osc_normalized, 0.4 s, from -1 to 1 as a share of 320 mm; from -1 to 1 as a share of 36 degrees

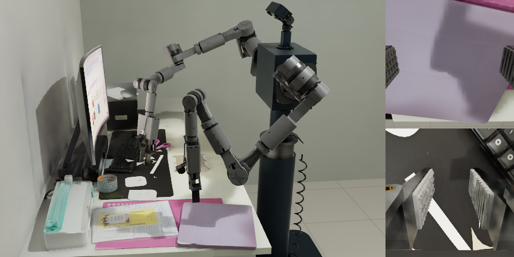R 532 -35 48, 15 14 -98, 63 -77 -1, 32. L 367 435 123, -4 0 -100, 2 -100 0, 81. Camera 512 1774 851, -10 -93 -34, -99 10 0

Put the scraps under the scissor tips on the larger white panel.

[-0.112, -0.332, -0.060, -0.183, 0.211, -0.017, 0.16, 0.000, 0.000, 0.000, 0.000, 0.000, 0.000, -1.00]
